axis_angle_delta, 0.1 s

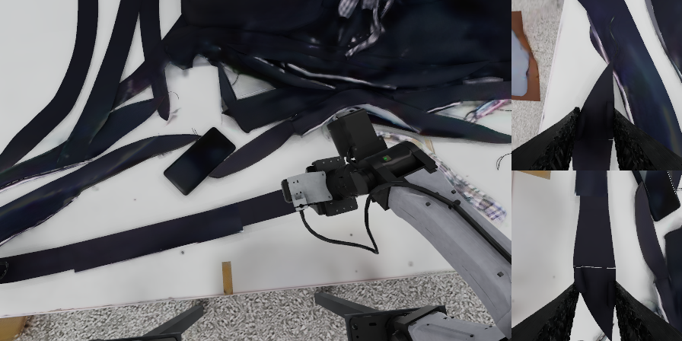R 286 -121 99, 8 36 -93, 98 15 14, 46. L 193 567 43, -6 45 -89, 99 15 1, 45. Camera 146 9 750, 29 -3 -96, -9 -100 1

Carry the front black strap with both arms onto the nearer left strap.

right position: 0.0 1.4 0.2; rotation: -0.19 0.87 -0.46 1.5; gripper: 0.0
left position: -0.2 1.6 4.8; rotation: 0.98 -0.15 -0.16 1.5; gripper: 0.0
